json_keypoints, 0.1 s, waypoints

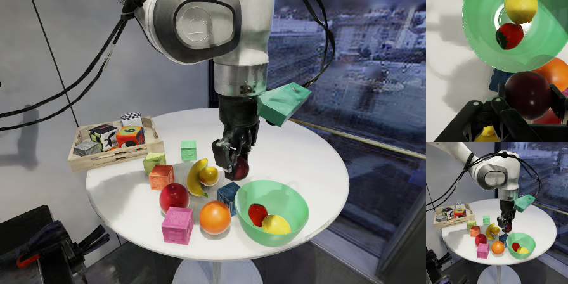R 532 -202 141, 3 0 -100, -99 -16 -3, 52. Camera 253 -419 400, 60 63 -48, 72 -69 -1
{"arm": {"points": [528.6, -201.0, 260.9, 567.4, -195.9, 141.9, 496.1, -207.2, 140.0]}}

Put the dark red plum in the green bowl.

{"arm": {"points": [561.8, -260.8, 241.2, 576.2, -258.8, 121.0, 545.0, -264.5, 121.4]}}
